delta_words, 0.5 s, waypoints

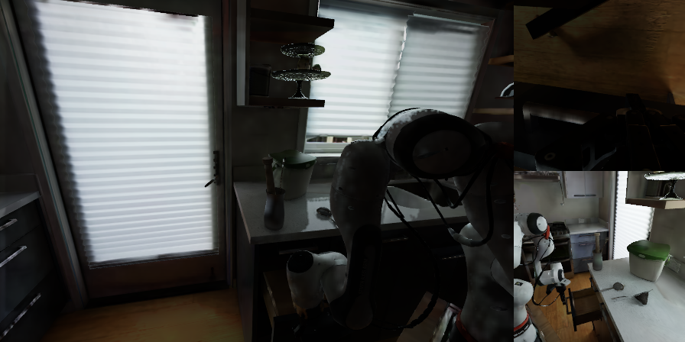R 212 708 482, 26 96 10, -94 27 -22, 0. Camera 475, 1 29 96, 100 -3 0

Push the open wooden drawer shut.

R left 28 down 7 away 116 tipaway 12 ccw 3 tipright 1 open 1
